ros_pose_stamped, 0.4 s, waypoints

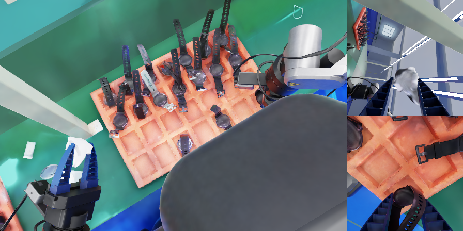R 201 -340 47, 1 0 -100, 75 -66 0, 44. L 272 146 333, 70 -66 26, 13 48 87, 42. Camera 129 26 897, 19 -12 -97, -52 -86 0
right_pose: {position: {x: 0.2007, y: -0.3404, z: 0.0473}, orientation: {x: 0.910, y: 0.414, z: 0.003, w: 0.000}}
right_gripper: {position: 0.0443}
left_pose: {position: {x: 0.2720, y: 0.1464, z: 0.3329}, orientation: {x: 0.491, y: 0.362, z: 0.143, w: 0.779}}
left_gripper: {position: 0.0425}

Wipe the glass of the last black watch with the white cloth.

right_pose: {position: {x: 0.1991, y: -0.3396, z: 0.0412}, orientation: {x: 0.910, y: 0.414, z: 0.003, w: -0.001}}
right_gripper: {position: 0.0000}
left_pose: {position: {x: 0.2720, y: 0.1464, z: 0.3331}, orientation: {x: 0.490, y: 0.362, z: 0.143, w: 0.780}}
left_gripper: {position: 0.0000}
